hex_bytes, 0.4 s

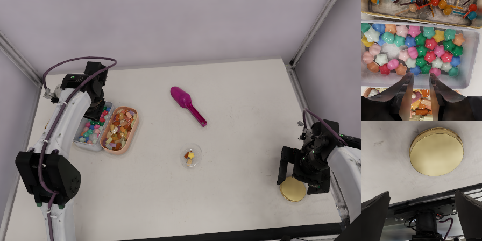R 348 750 154, 0 100 -2, 94 0 -33, 89. L -332 730 401, -51 84 15, 17 -8 98, 23. Camera 826, -2 89 46, 100 2 0

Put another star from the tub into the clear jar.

8008008008008008000007307E29AA8977EF863D16
